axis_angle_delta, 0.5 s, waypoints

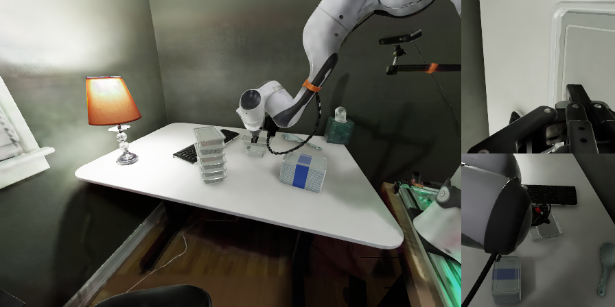R 616 -297 89, 18 -74 -65, -16 63 -76, 2. Camera 323 506 414, 43 -78 -45, -87 -48 0

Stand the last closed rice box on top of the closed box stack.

position: -0.1 0.0 7.4; rotation: 0.98 0.21 -0.01 15.6; gripper: 1.5
